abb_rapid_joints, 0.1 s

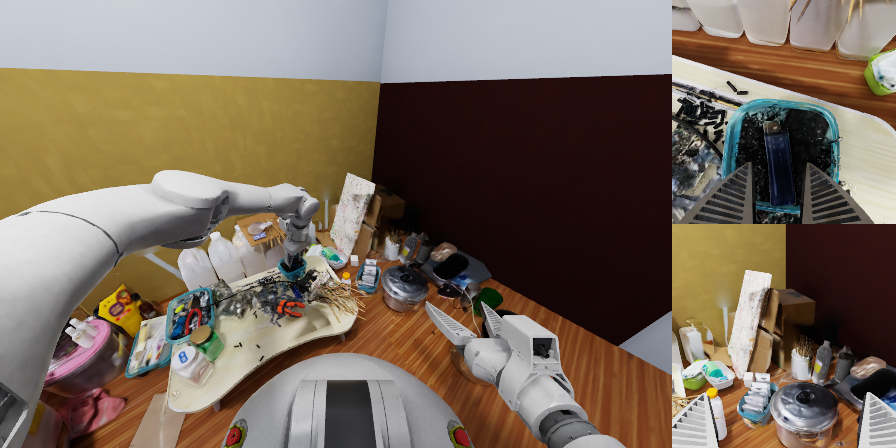R joints -128 4 8 -164 5 -16 6, 336 -262 270, 94 -1 -35, -1 -100 1, 119. L joints -37 17 119 -53 -175 2 63, 670 205 103, 22 23 -95, 72 -69 0, 41. Base. Camera 37 24 706, 84 0 -55, 0 -100 0
T_ROB_R: MoveAbsJ [-128.1,3.9,8.2,-163.9,4.9,-15.8,5.8], vmax, fine, tool0;
T_ROB_R: g_MoveTo 119.1;
T_ROB_L: MoveAbsJ [-37.4,17.4,118.6,-52.7,-175.1,2.2,62.8], vmax, fine, tool0;
T_ROB_L: g_MoveTo 40.6;
Set_base [0.0,0.0,0.0];

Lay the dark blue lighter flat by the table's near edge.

T_ROB_L: MoveAbsJ [-36.7,16.7,118.6,-51.2,-175.1,2.2,62.6], vmax, fine, tool0;
T_ROB_L: g_MoveTo 41.0;
